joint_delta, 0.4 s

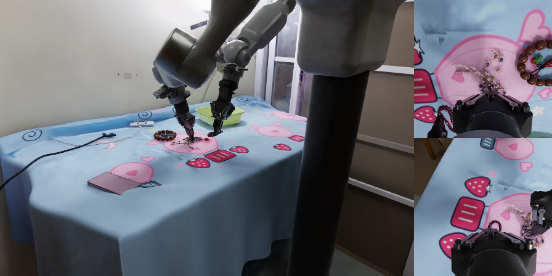R joints 18 69 -97 86 52 -16 -25, 365 75 52, -13 44 -89, 96 27 0, 4. L joints 31 -65 12 -70 -149 -14 -74, 466 101 9, -2 -31 -95, 100 -8 0, 2. Camera -330 730 391, 70 -62 -35, -66 -75 0

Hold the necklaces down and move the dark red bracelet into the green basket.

R503497501503502498501496 L500500500500500500500498
